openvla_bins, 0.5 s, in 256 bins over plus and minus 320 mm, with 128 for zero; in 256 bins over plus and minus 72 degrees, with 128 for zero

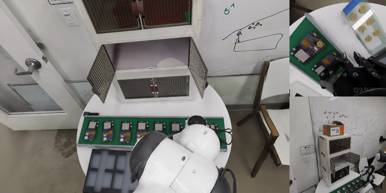R 243 275 1085, 15 51 85, -69 67 -28, 30. Camera 1166, -15 -52 -84

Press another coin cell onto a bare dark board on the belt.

127 147 121 137 159 179 87
